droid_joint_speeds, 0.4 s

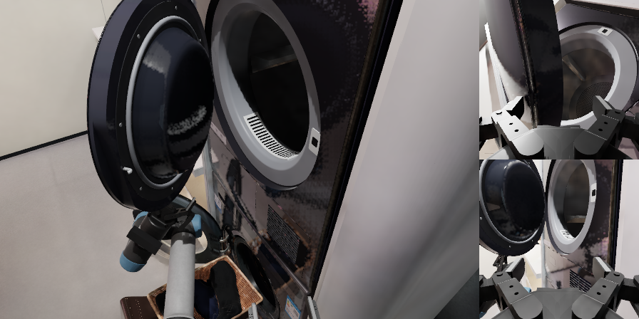R joints -110 -114 80 -153 -124 -4, 122 77 1190, 81 58 9, 59 -81 0, 85. L joints -146 -85 88 -259 -125 -16, 316 455 1088, 48 -36 80, 12 -88 -47, 85. Camera -127 11 1735, 65 37 -66, 49 -87 -1

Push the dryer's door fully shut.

[0.00, 0.00, 0.00, 0.00, 0.00, 0.00, 0.00, -0.03, -0.11, 0.08, 0.25, -0.22, 0.42, 0.00]
